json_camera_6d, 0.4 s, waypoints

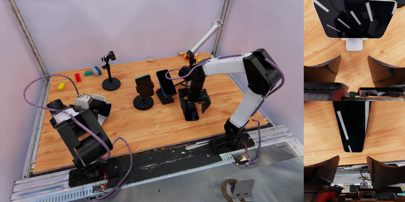R 205 48 979, 0 64 77, 100 -4 4, 85. L -294 108 922, 25 -5 97, 95 21 -23, 85. Camera 779, 0 -71 -70
{"right": {"position": [0.205, 0.048, 0.979], "rotation": [-0.057, -0.768, 0.638, 0.998, -0.041, 0.040], "gripper": 0.085}, "left": {"position": [-0.294, 0.108, 0.922], "rotation": [0.187, -0.977, -0.100, 0.950, 0.206, -0.233], "gripper": 0.085}}

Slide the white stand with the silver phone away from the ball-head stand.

{"right": {"position": [0.205, 0.048, 0.979], "rotation": [-0.057, -0.768, 0.638, 0.998, -0.041, 0.040], "gripper": 0.085}, "left": {"position": [-0.285, 0.109, 0.955], "rotation": [0.185, -0.978, -0.095, 0.957, 0.201, -0.207], "gripper": 0.085}}
